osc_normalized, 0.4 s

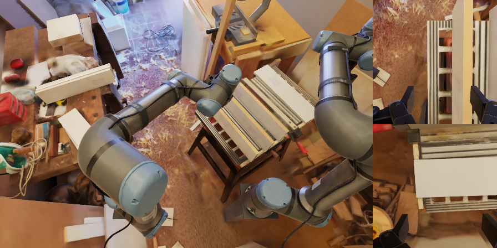R 495 -640 278, -1 0 -100, 87 50 0, 87. L 390 -102 212, 16 6 -98, 54 -84 3, 68. Camera -151 26 1063, 48 1 -88, 0 -100 -1

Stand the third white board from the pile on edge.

[0.000, 0.000, 0.000, 0.000, 0.000, 0.000, -0.99, 0.117, 0.355, 0.126, -0.061, 0.096, -0.003, -1.00]
